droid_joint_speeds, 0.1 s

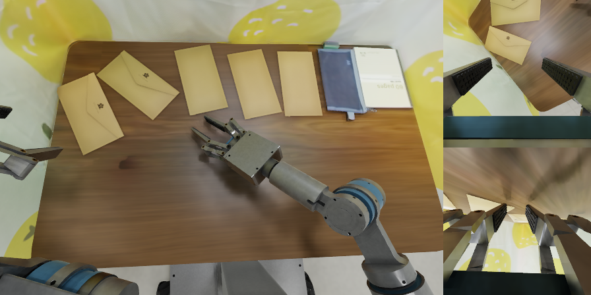R joints 100 -109 -106 -75 17 40 141, 474 117 28, 61 57 -54, -69 73 0, 38. L joints 45 108 -90 -114 24 139 53, 416 400 174, 32 -1 -95, -64 -74 -21, 93. Camera 283 108 529, 25 -7 -96, -6 -100 6

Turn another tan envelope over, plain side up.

[0.17, 0.01, 0.03, 0.09, -0.01, 0.05, -0.01, 0.58, 0.00, 0.00, 0.00, 0.00, 0.00, 0.00, 0.00, 0.01]
